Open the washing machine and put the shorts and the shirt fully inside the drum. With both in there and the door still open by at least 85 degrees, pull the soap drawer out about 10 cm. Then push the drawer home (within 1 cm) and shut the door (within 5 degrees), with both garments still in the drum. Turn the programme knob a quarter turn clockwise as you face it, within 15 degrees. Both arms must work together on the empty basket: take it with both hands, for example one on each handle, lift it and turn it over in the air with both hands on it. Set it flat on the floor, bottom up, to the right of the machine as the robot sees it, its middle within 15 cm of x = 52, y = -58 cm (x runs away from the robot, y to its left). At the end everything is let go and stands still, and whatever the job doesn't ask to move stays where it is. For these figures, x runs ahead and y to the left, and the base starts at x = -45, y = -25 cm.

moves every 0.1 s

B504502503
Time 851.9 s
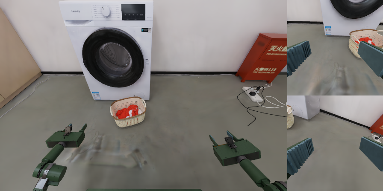C541 R604648336503539592595470510086e623641191 L398655359500534594600500500086e396653210 E500541

R498499500 B508505505
R498499500 B513508506
R498499500 B516510507
R498499501 B517510507
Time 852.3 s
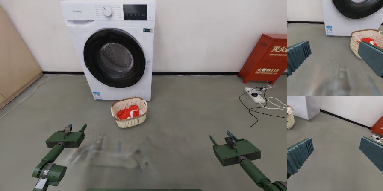C542 R604649336501539592595470511086e625641191 L398656356499534594600500502086e398653206 E500541

B517510507
B516510508
B516510508
B516511508
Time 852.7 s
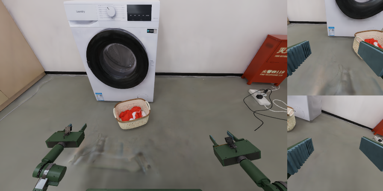C541 R602646337501539592595470512086e624639192 L396653356498534594600500502086e397651207 E500541

B516511508
B517511507
B517510507
B517510508
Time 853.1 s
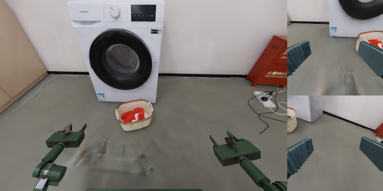C541 R597647332503539592595470510086e616639186 L391654355500534594600500500086e389651206 E500541

B516510508
B516510508
B516511508
B516510507
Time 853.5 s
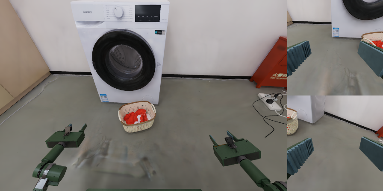C541 R603650335501539592595470511086e625642190 L398656355499534594600500502086e398654206 E500541

B517511507
B517510508
B517510508
B517510508
